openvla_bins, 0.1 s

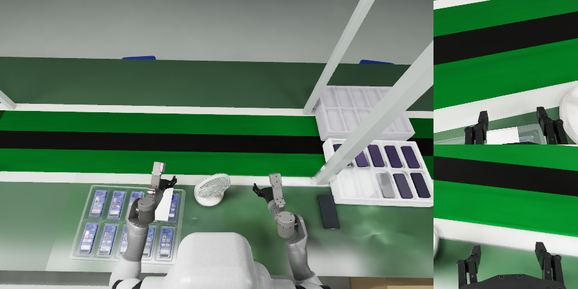R 212 179 1105, -14 -43 89, 98 -15 8, 72. L -228 147 1112, 10 -35 93, 99 13 -5, 64. Camera 1214, 1 -49 -87

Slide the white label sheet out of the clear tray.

119 139 129 130 126 127 255 128 135 131 121 128 127 191
